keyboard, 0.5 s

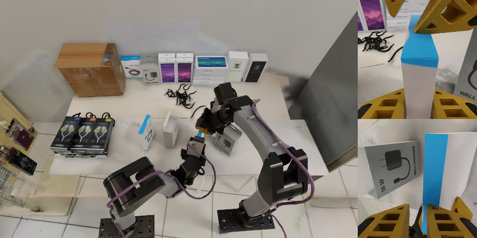R 81 722 419, -54 83 14, 78 56 -29, 12. L 75 786 387, 31 20 93, 95 -2 -31, 16. Camera 895, -1 84 54, 100 1 0

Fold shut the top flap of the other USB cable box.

R> d5 r43 s1 q1 L> x1
